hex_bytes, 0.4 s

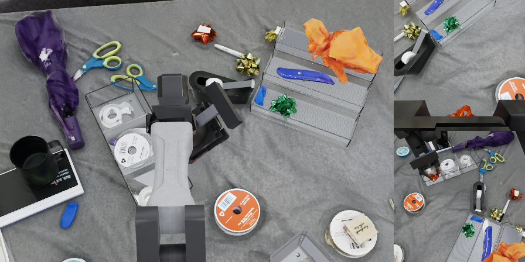R 0 970 523, 44 82 37, 47 14 -87, 33. Camera 1091, 0 86 50, 100 0 0

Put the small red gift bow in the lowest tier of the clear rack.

9D08A09628A38CD70F907
